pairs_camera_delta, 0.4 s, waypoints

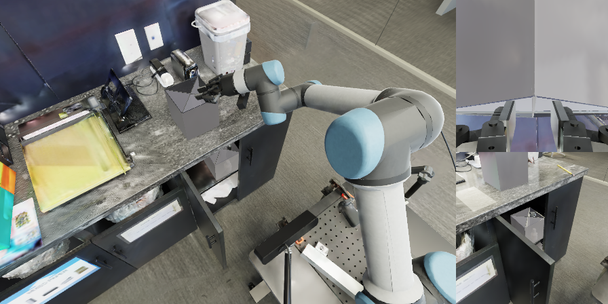R -98 -215 922, -86 11 51, -22 81 -55, 28. Camera 812, -1 -56 -83

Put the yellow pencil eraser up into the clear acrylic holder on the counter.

position x=+21 y=-25 z=-31 rotation rx=+2.4 ry=-0.7 rz=-5.4 grip=+1
